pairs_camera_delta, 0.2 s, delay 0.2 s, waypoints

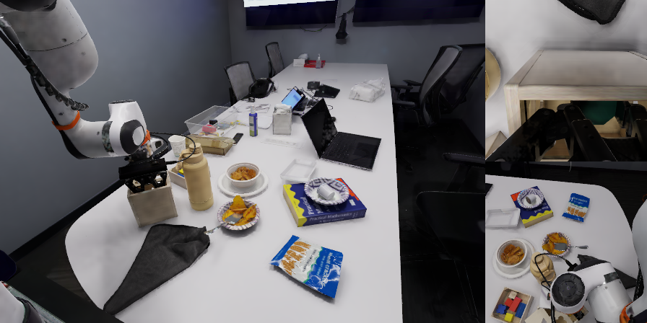R -321 126 849, 6 87 50, -93 23 -28, 37. Camera 620, -6 -85 -52

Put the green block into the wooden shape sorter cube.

position x=+0 y=+3 z=+5 rotation rx=+1.2 ry=-0.4 rz=+0.1 grip=+13
